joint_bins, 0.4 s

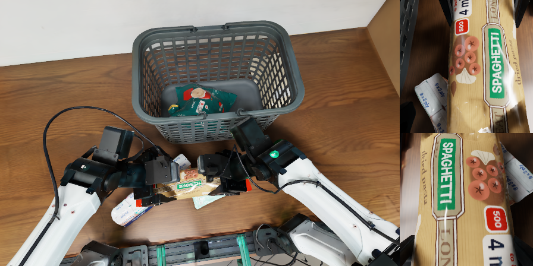R joints 27 68 44 -44 -36 -52, 174 -50 142, 1 65 -76, 100 -4 -2, 72. L joints -24 68 48 -49 38 61, 185 60 165, 2 -68 -73, -100 2 -5, 103. Camera 21 -1 830, 39 -5 -92, -13 -99 0

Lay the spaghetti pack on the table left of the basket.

128 128 128 128 128 128 75 121 130 122 140 125 119 243
